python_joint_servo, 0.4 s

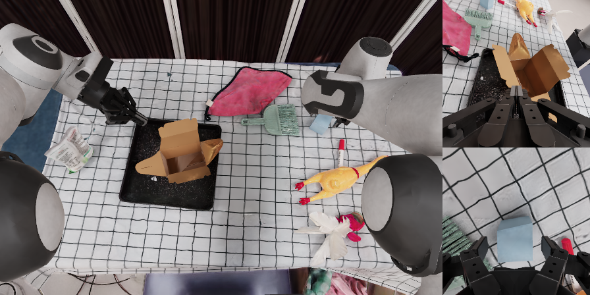R joints -6 32 -4 -111 3 143 -25, 615 -356 55, 0 -1 -100, -54 -84 1, 71. L joints -6 28 19 -104 -48 93 76, 552 199 184, -25 -71 -65, -96 8 28, 1. Camera 193 -11 853, 38 -1 -93, -2 -100 1
right.servo_j([-0.100, 0.560, -0.078, -1.934, 0.061, 2.490, -0.429])
right.gripper.move(0.071)
left.servo_j([-0.097, 0.480, 0.336, -1.810, -0.833, 1.616, 1.325])
left.gripper.move(0.001)

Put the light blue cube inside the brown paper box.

right.servo_j([-0.107, 0.571, -0.073, -1.925, 0.068, 2.491, -0.440])
right.gripper.move(0.031)
left.gripper.move(0.000)
